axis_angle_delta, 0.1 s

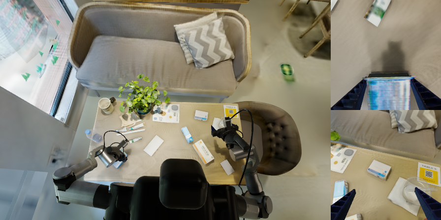R 436 -320 242, 77 21 -60, 28 -96 2, 103. L 258 346 32, 22 -16 -96, -60 -80 0, 75. Camera 69 32 1355, 38 1 -92, 3 -100 0

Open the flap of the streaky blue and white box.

left position: -0.4 0.2 0.0; rotation: -0.59 -0.80 0.00 8.1; gripper: 7.1
